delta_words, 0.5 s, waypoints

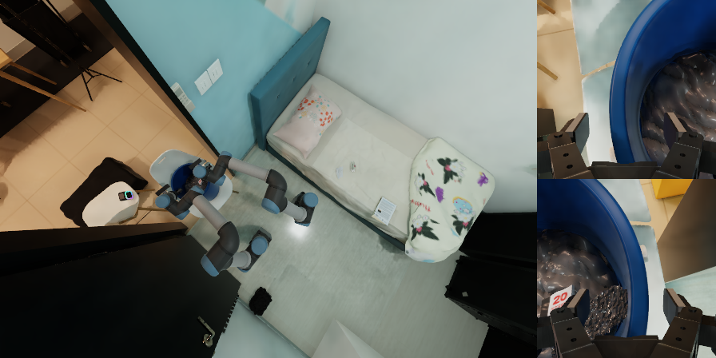R -482 1235 347, -26 93 28, 74 0 67, 62. L -680 1241 171, -25 93 28, 75 0 67, 62. Camera 1964, 1 97 22, 100 -1 0

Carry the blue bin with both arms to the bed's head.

R left 7 down 30 away 10 tipaway 0 close 42 L left 6 down 30 away 9 tipaway 0 close 42
